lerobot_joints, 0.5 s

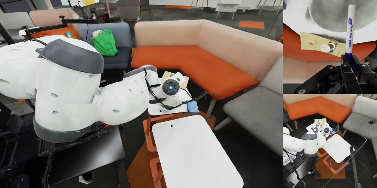R joints -78 76 54 -126 -38 170 -71, 576 23 163, 38 65 -66, -86 51 1, 13. Camera 220 -542 738, 20 69 -69, 94 -34 -6
{"j1.pos": -77.7, "j2.pos": 76.1, "j3.pos": 53.7, "j4.pos": -126.4, "j5.pos": -37.6, "j6.pos": 169.6, "j7.pos": -71.1, "grip.pos": 14}

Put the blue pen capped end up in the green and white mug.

{"j1.pos": -76.0, "j2.pos": 85.8, "j3.pos": 49.4, "j4.pos": -119.1, "j5.pos": -39.3, "j6.pos": 170.2, "j7.pos": -77.6, "grip.pos": 0}
